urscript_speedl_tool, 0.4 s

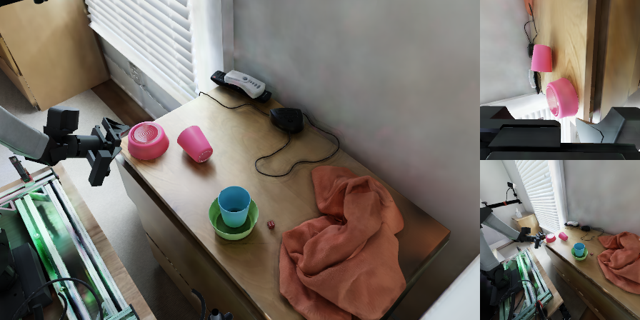R -322 823 772, 72 52 45, -43 85 -30, 67. Camera 881, 0 76 64, 100 0 0

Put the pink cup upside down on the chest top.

speedl(in_tool([0.043, -0.068, -0.030, -0.47, -0.11, -0.23]), a=5)
rq_move(21)
